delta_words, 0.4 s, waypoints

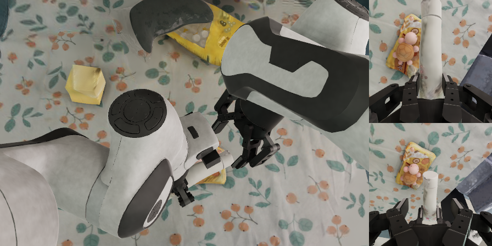R 80 680 281, -40 89 -21, 47 0 -88, 68. L -15 738 230, 12 99 5, 47 -1 -88, 34. Camera 870, 0 90 43, 100 0 0

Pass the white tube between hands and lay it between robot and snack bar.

R open 1 L right 6 up 4 away 3 tipaway 2 tipright 2 close 17
